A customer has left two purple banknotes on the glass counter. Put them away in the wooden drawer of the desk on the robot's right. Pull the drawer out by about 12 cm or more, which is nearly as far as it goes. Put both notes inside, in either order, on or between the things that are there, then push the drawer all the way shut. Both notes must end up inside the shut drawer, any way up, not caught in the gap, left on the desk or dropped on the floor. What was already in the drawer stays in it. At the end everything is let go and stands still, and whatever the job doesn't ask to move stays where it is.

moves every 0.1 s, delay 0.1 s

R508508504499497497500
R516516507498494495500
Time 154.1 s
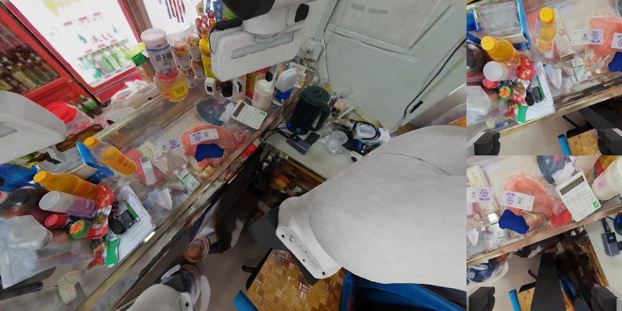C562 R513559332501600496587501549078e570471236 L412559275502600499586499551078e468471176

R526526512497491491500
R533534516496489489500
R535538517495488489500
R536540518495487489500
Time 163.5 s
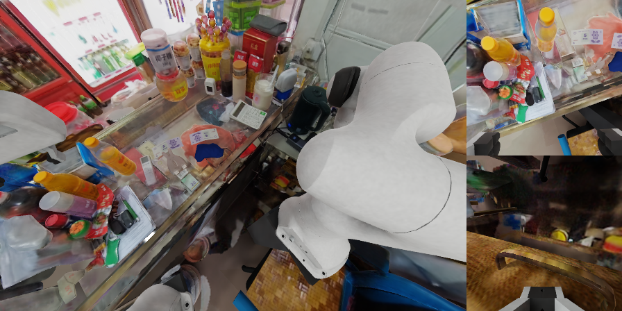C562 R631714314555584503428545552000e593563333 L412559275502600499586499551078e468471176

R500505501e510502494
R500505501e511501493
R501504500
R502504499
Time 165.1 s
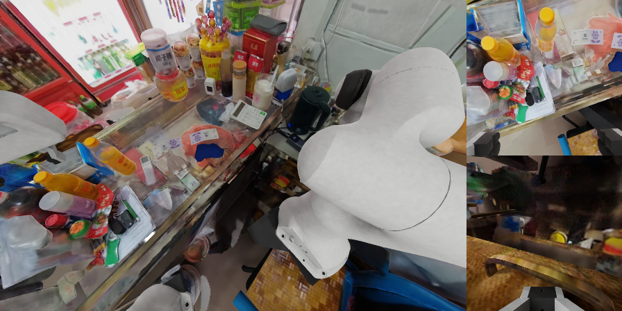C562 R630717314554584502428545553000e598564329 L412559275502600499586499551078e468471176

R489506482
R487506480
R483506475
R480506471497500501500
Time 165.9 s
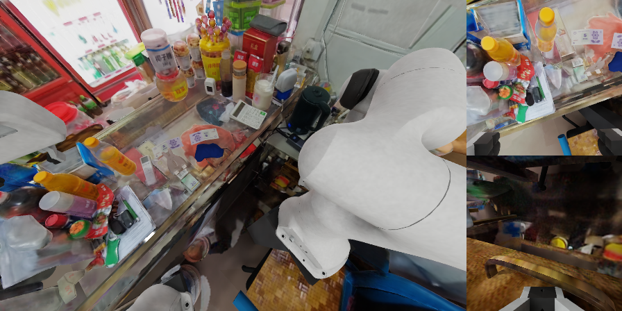C562 R626718308553585499429546553000e600564328 L412559275502600499586499551078e468471176

R466505451497501503500
R466505452497501503500
R473504461498500503500
R476504466499501502500
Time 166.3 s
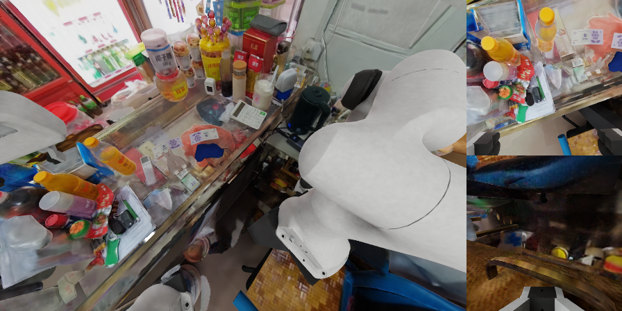C562 R619718298551586494428547552000e601564327 L412559275502600499586499551078e468471176

R480503471500501502500
R482502473e506506494
R483502475501501502500e507505493
R484502477
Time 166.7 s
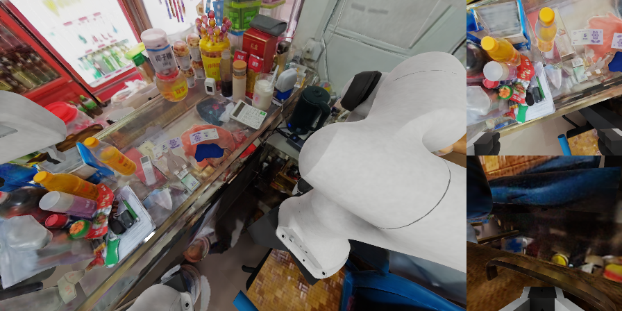C562 R615718293550586492428547552000e601565327 L412559275502600499586499551078e468471176

R485502478500501502500
R486502479
R486501480
R487501480
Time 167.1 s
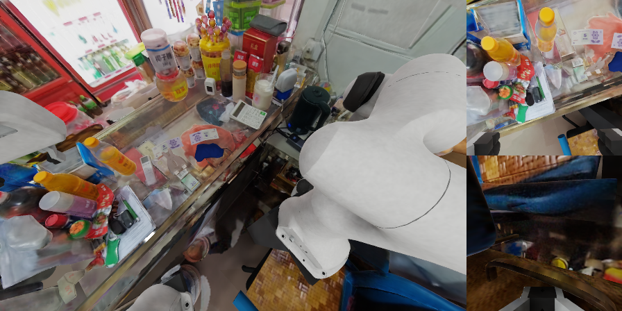C562 R612718290549586490428547552000e603566326 L412559275502600499586499551078e468471176

R488501482501500502500
R489501484e505503495
R491501487
R492501488
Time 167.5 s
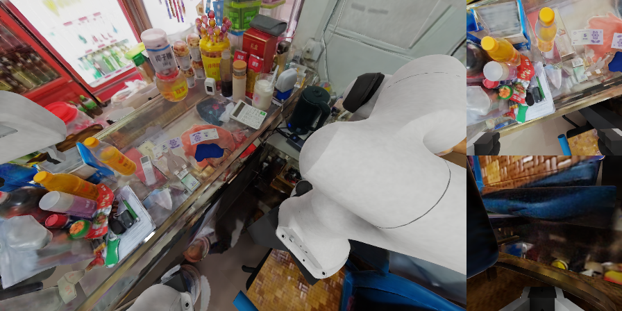C562 R611718288549587490428547551000e603566326 L412559275502600499586499551078e468471176

R493501489
R493501490
R494500490
R495500491
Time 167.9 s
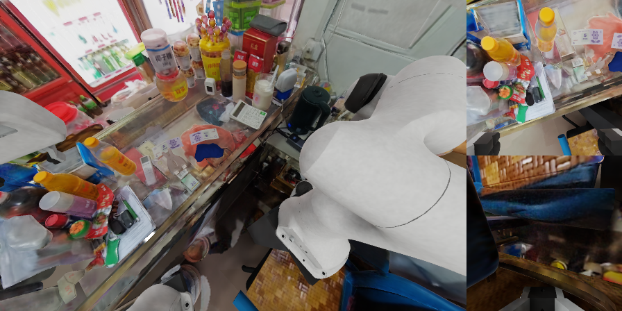C562 R610718287548587490428546551000e604566325 L412559275502600499586499551078e468471176

R495500492
R496500493
R496500493
R497496495
R498491498500501501500
R496483499
R494476500
R486461504
R479449509
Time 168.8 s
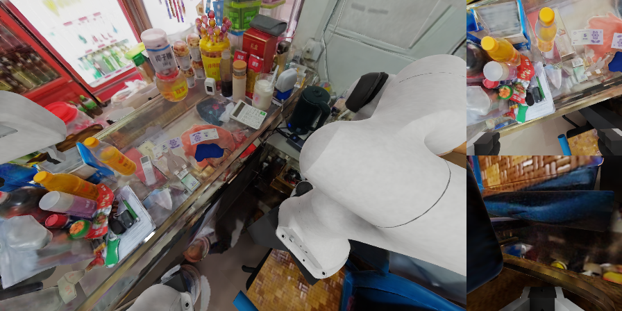C562 R609717286548587490427546551000e604564325 L412559275502600499586499551078e468471176

R475437519501501502500
R476428529501501502500
R480422541501502504500
R487437533501502503500
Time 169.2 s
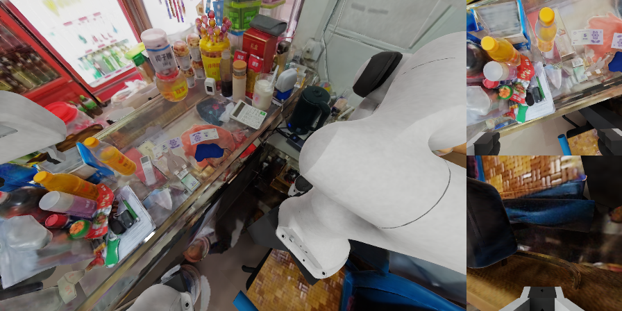C562 R603705290545589489427543552000e603553328 L412559275502600499586499551078e468471176

R489436537500502505500
R489437536500502507500
R487435538499502508500
R489441535500501507500
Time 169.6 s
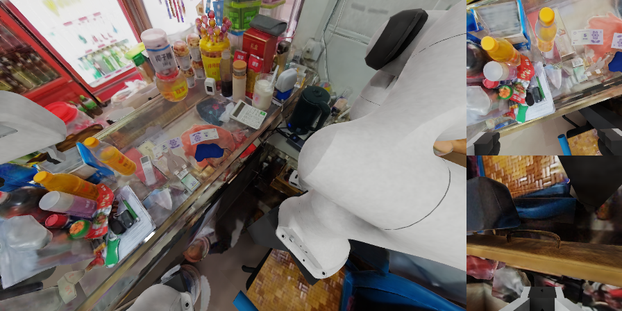C562 R599690301539591489426538555000e599536330 L412559275502600499586499551078e468471176

R490448529500500505500
R492463517
R494475507
R495484501
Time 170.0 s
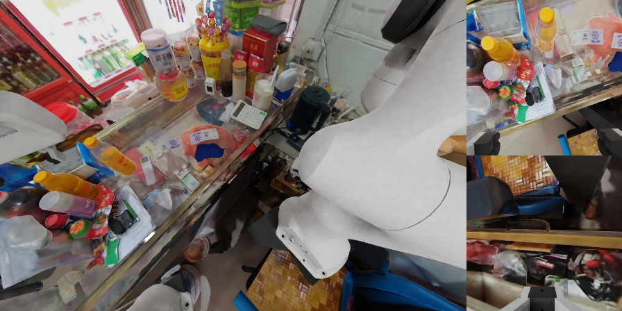C562 R598679310534593490424534556000e596523329 L412559275502600499586499551078e468471176

R496489498
R497490499
R498490500
R499491501
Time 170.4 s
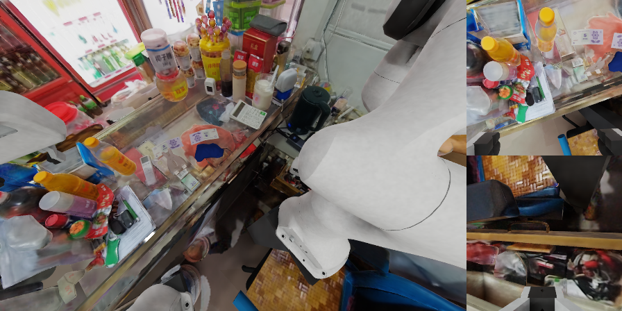C562 R597677309533594489424534555000e595522329 L412559275502600499586499551078e468471176

R500492502
R500495501
R501497500
hold
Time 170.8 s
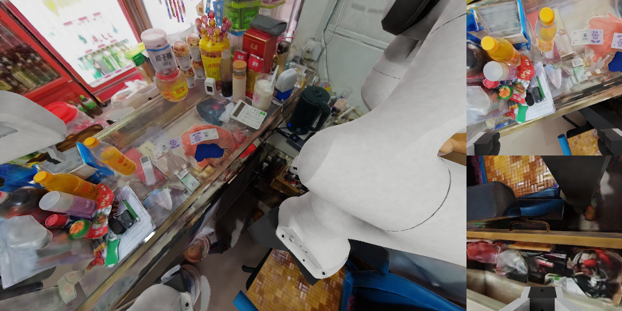C562 R596675310534593489424534555000e593520329 L412559275502600499586499551078e468471176

R501501498
R500502499
R500502500
R500502500
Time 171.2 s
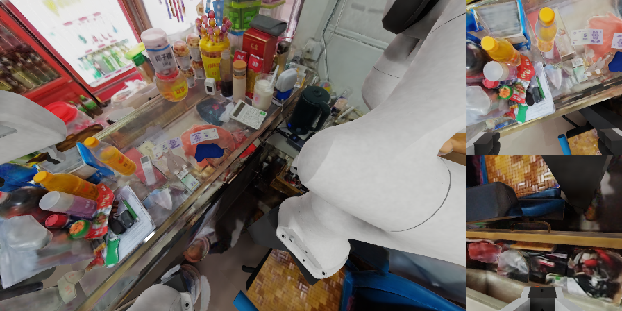C562 R597675310534593488424534555000e593519329 L412559275502600499586499551078e468471176

R500502500
R500502500
R500502500
R500502500
R500502500
R500502500
R500502500
R500502500
R500502500
R500502500
R492494505501504500528
R485486510502508500528
R471471519503514500522
R461457527505518500500
R454443532506520499500
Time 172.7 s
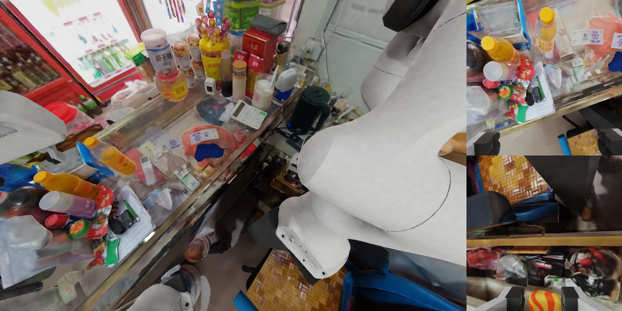C562 R592673312531594485430533563029e591517329 L412559275502600499586499551078e468471176

R450434533507521497500
R448430532507521497500
R448429529506522497500
R448430526506522497500
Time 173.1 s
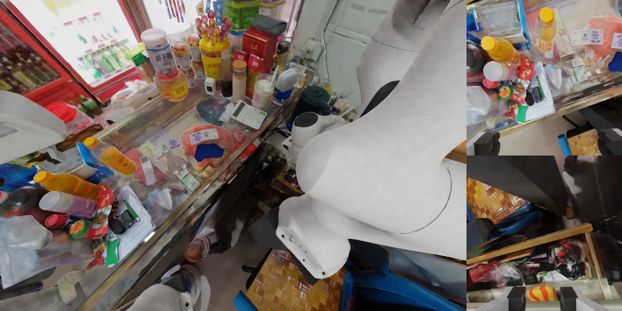C562 R578659323527595483447529580027e581503326 L412559275502600499586499551078e468471176

R448431523506523497500
R446434519506523496500
R445437516505523496500
R451446509504520494500
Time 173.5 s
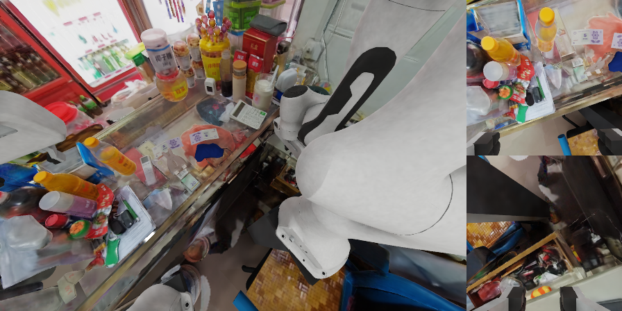C562 R561643335522596482470524592027e571488317 L412559275502600499586499551078e468471176

R457454503503517494500
R463462499502515493500
R475472495501511494500
R474475495501511494500
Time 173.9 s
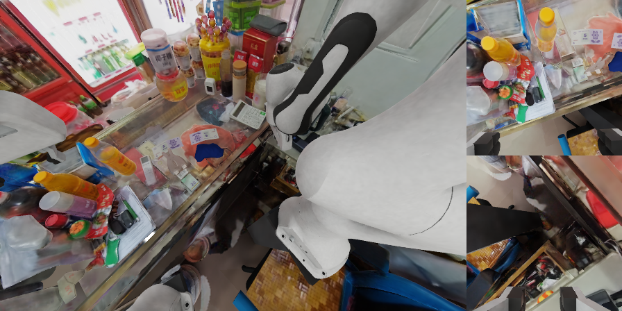C562 R547631340519597482488520597027e563479308 L412559275502600499586499551078e468471176

R470477496501513494500
R463476497501515493500
R470479496501512493500
R467480498501512493500
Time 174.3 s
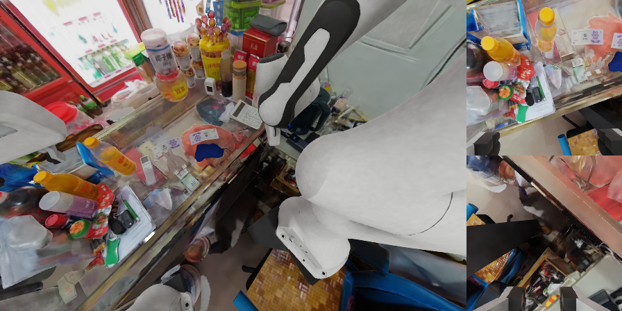C562 R537626342518597481500519598027e558476304 L412559275502600499586499551078e468471176

R465480498502514493500
R460480499502515493500e475492485
R467483498501512493500
R465484496501512493500
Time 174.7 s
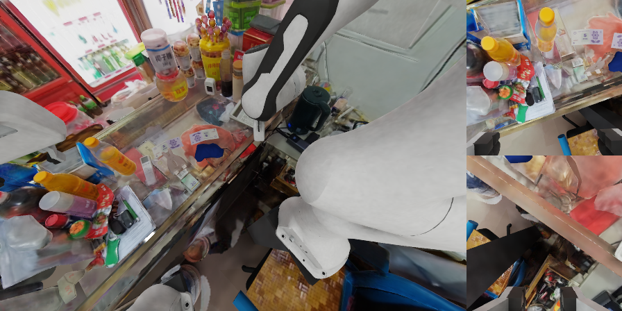C562 R526622343517597480513517598027e554475302 L412559275502600499586499551078e468471176

R462485495501513493500
R457486495501515493500
R466488495501512493500
R463490494500513493500
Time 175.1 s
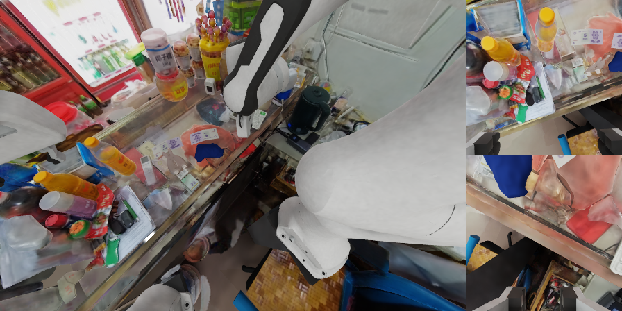C562 R515618344517597480525515596027e549474300 L412559275502600499586499551078e468471176

R461492493500514493500
R455493492500515494500
R462496491499512494500
R460498490499512494500
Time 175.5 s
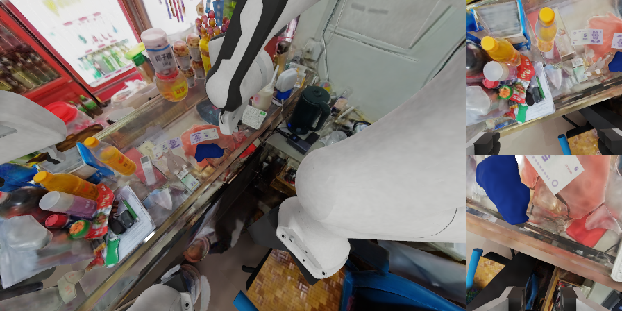C562 R504615345517597481537512592027e546475301 L412559275502600499586499551078e468471176

R458500490499513494500
R453500489499514494500
R461501489498512495500
R460501489498512494500
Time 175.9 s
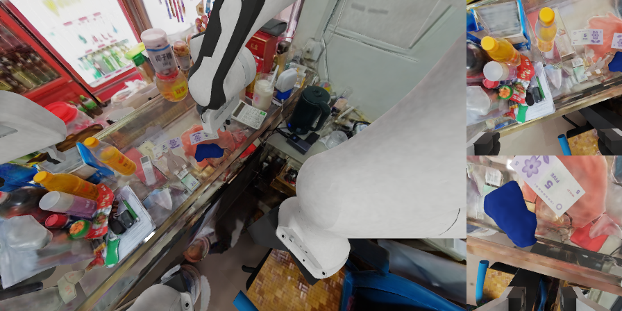C562 R492614344516597480547510588027e542476303 L412559275502600499586499551078e468471176

R458501489498513494500
R453501489499514494500
R461502489499511494500
R460502489499511494500
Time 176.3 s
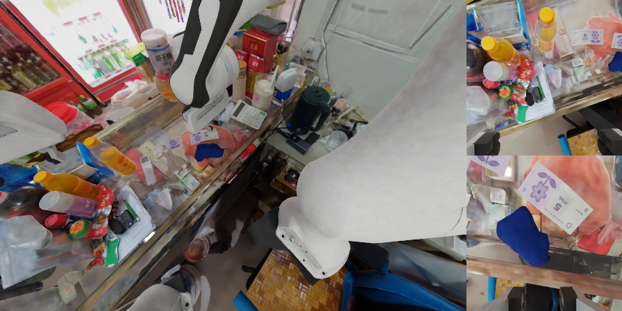C562 R480614343515596479556509582027e539479306 L412559275502600499586499551078e468471176

R459502489499513494500
R454502490499514493500
R463502490498512494500
R461503491499512493500
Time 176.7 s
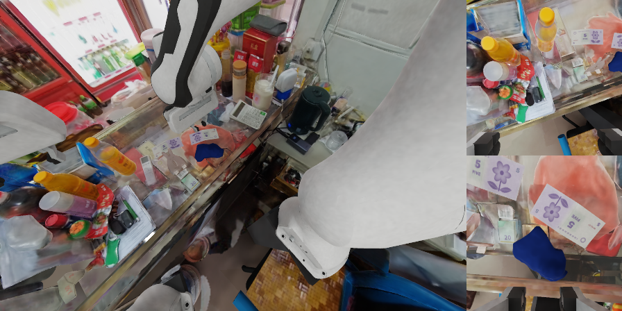C562 R468614342515596478565508576027e534482309 L412559275502600499586499551078e468471176

R460503491499513493500
R455503491499514493500
R463503491499511493500
R462508490499511493500e471518504
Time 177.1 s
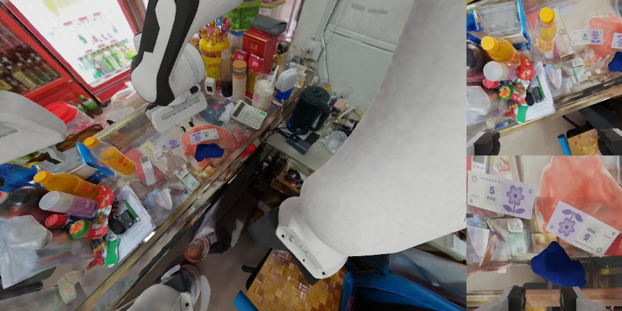C562 R456613341514596476573507568027e529486312 L412559275502600499586499551078e468471176

R461512489500512493500
R457515488500513493500
R465513488500510493500
R470522487499509493500
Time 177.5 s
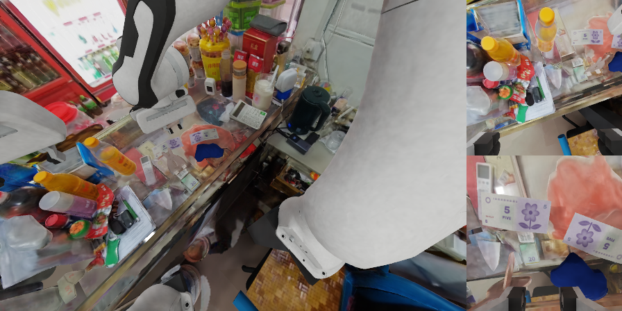C562 R444615340513596475580505560027e522491313 L412559275502600499586499551078e468471176

R474531486499508494500
R475539485500508494500
R480533487500506494500
R484535487501504495500
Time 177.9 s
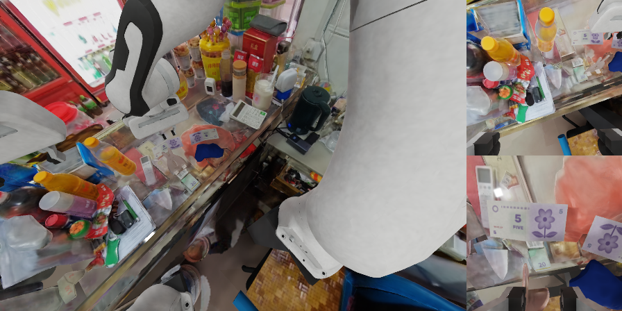C562 R437622337514595473584504555027e516498316 L412559275502600499586499551078e468471176

R489533489502503496500
R492532490502502497500
R494530491503501497500
R494526492503501497500
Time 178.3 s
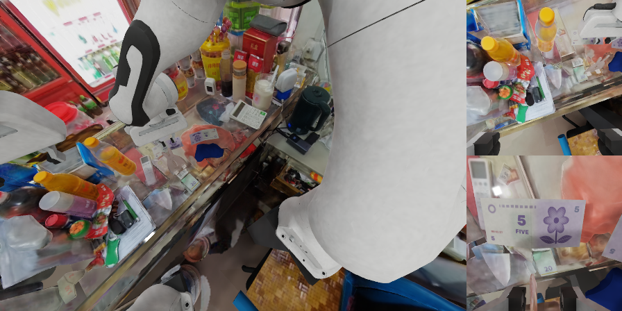C562 R434631334514595471585504552027e512504318 L412559275502600499586499551078e468471176

R495520493504500497500
R495516494504500497500
R496514494504500497500
R496514494504500497500
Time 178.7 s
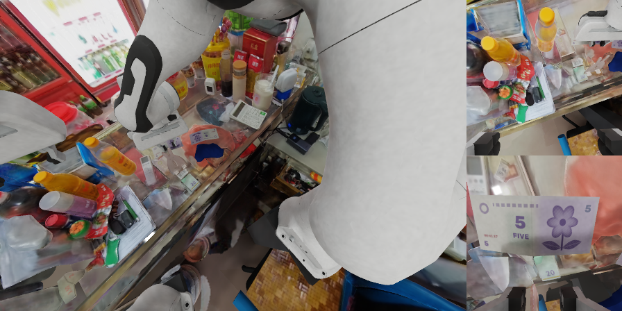C562 R434636333514594470585504552027e510507319 L412559275502600499586499551078e468471176

R497514494504500497500
R497515493504500497500
R497514493504500497500
R497511494504500497500
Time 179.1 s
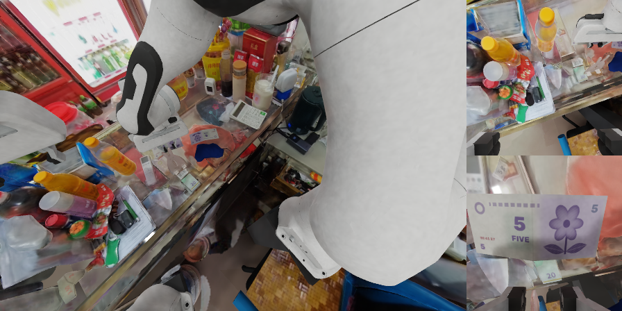C562 R433639333514594470585504552027e509509319 L412559275502600499586499551078e468471176

R497508495504500497500
R497506496504500497500
R498505496504500497500
R498504495503500498500
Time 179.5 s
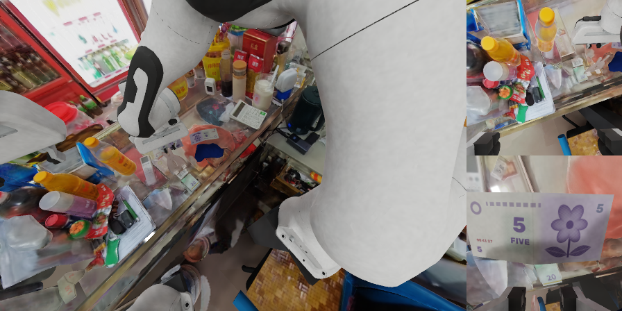C562 R433640332515595471585502552027e508510319 L412559275502600499586499551078e468471176

R499503496
R500502499
hold
R501500502
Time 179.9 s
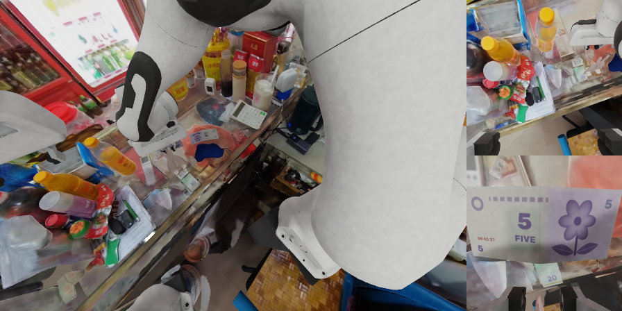C562 R432641331516595474585500552027e506511318 L412559275502600499586499551078e468471176

hold
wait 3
R498504498499501500500
R497508497
R496511497
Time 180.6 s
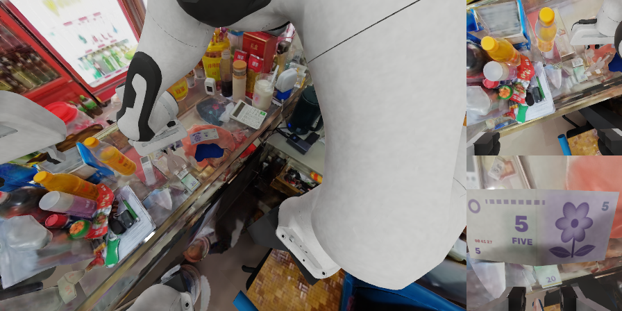C562 R433642331516595474585500552027e506511318 L412559275502600499586499551078e468471176

R495512497500502500500
R495512498
R496510499
R496507502
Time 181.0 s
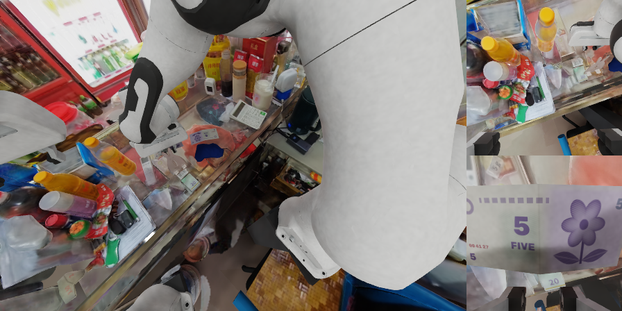C562 R432645331516595473586500551027e505513319 L412559275502600499586499551078e468471176

R495504505
R494502508
R494501509
R493501511
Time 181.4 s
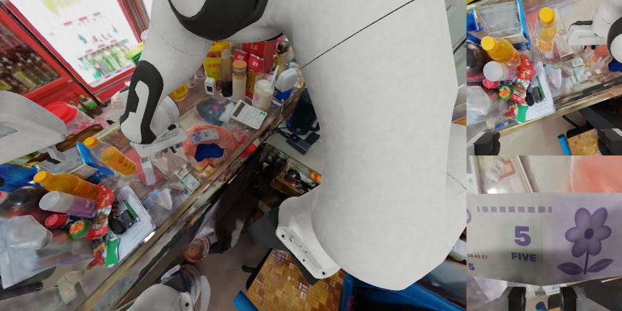C562 R431646332515595473587501550027e505515319 L412559275502600499586499551078e468471176

R492501513
R492501514
R492500515499498498500
R495500510499498497500
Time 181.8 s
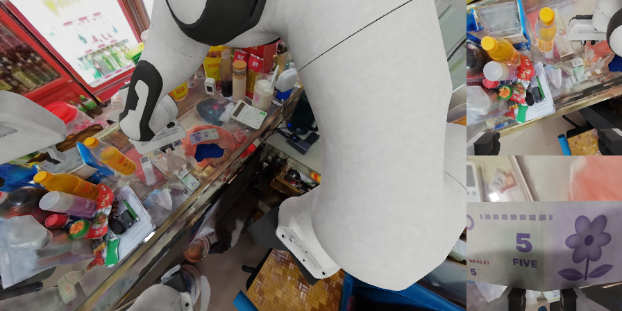C562 R428646336513596474587501549027e504517320 L412559275502600499586499551078e468471176

R495500509499497497500
R496500508499497498500
R496500508498496498500
R498499506498496498500
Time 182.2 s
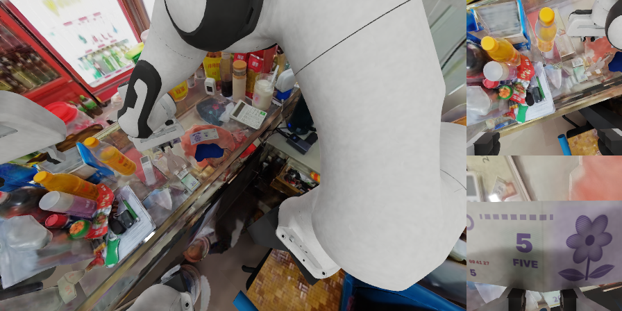C562 R426646339513596474588501548027e504519320 L412559275502600499586499551078e468471176

R498499507498497497500
R497499507498497498500
R497499508499497498500
R497499506499497498500
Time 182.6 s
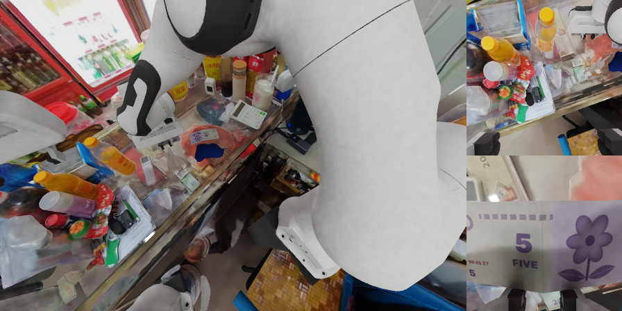C562 R425646341513596474588501548027e503521321 L412559275502600499586499551078e468471176

R499499503498496498500
R500499501498496497500
R501498500498496497500
R501498500498497498500
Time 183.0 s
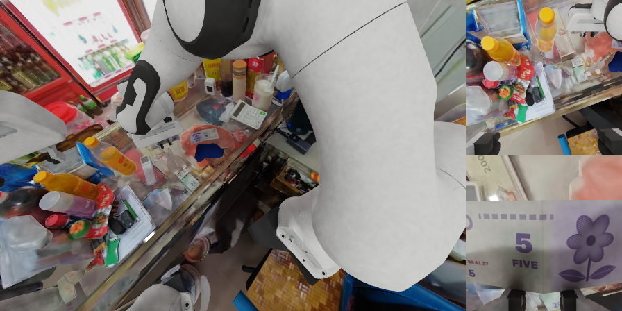C562 R424647342513596474588501548027e503522321 L412559275502600499586499551078e468471176

R502498500499497498500
R501498500499497498500
hold
hold
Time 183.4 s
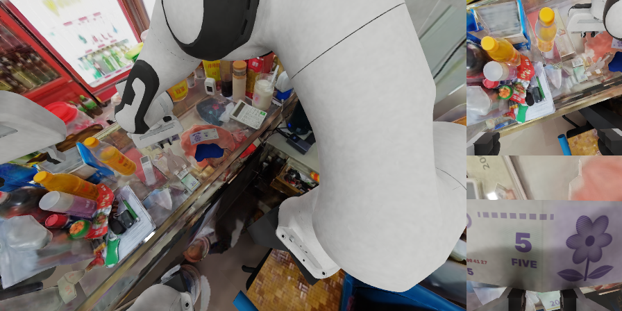C562 R425646342516595474586500550027e502522321 L412559275502600499586499551078e468471176

hold
hold
hold
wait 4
R500490499500498501500
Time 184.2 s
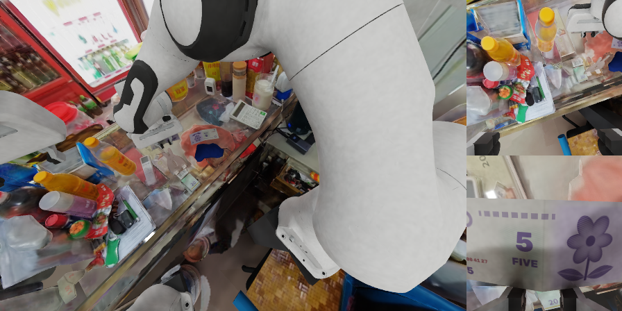C562 R425646342517595474586499551027e502522320 L412559275502600499586499551078e468471176

R500481500500494501500
R499477502501488502500
R498474503502482502500
R497477504503478503540
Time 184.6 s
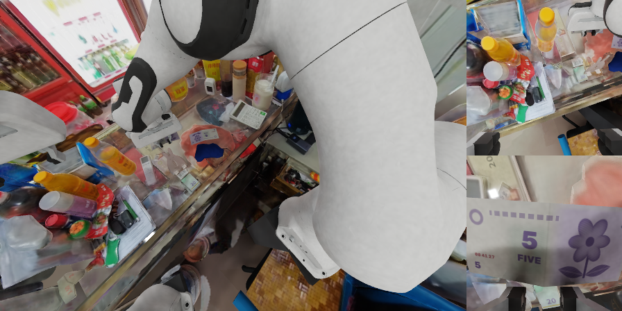C562 R424644343517595474582501557027e502521320 L412559275502600499586499551078e468471176

R497482505504475503540
R498488506504473503536
R498491506504472503515
R497493507504472503505
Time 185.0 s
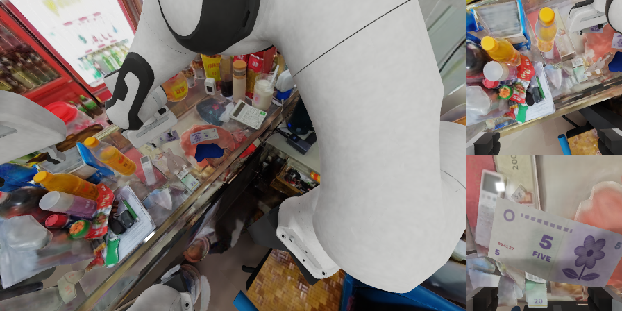C562 R422640345518596480567503574074e502519319 L412559275502600499586499551078e468471176

R496494508504473503500
R495494508504473503500
R494495508504473503500
R493497507504472504500
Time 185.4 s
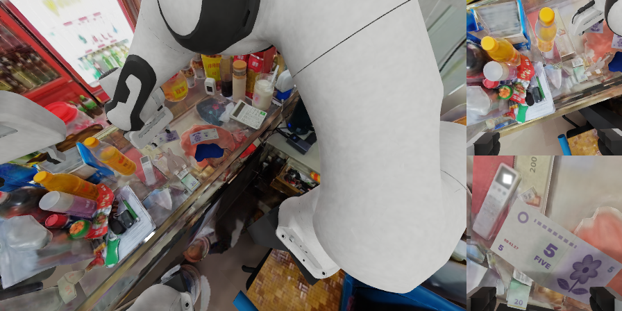C562 R421639347519597487545503589076e502519319 L412559275502600499586499551078e468471176

R493498506503472504500
R493500505503472505500
R493502505502473506500
R493504504502473507500
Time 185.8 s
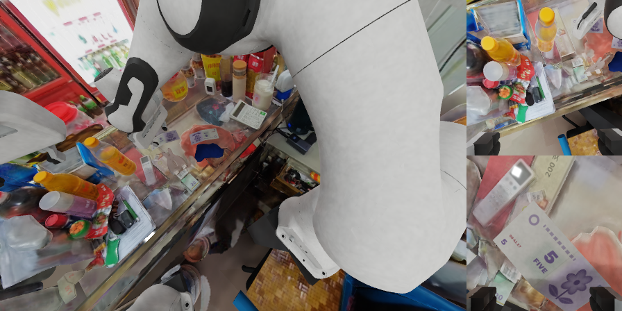C562 R420638349520598494519502598076e502519319 L412559275502600499586499551078e468471176

R493505504501473507500
R495506502501473508500
R496506501500473508500
R497506500500473508500
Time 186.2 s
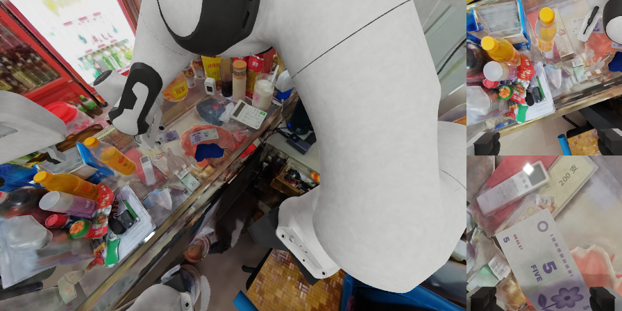C562 R419640350517599500492502600076e502520319 L412559275502600499586499551078e468471176

R498506499499472508500e509499508
R499506498499474508500
R499505497499475507500
R500504497500480506500
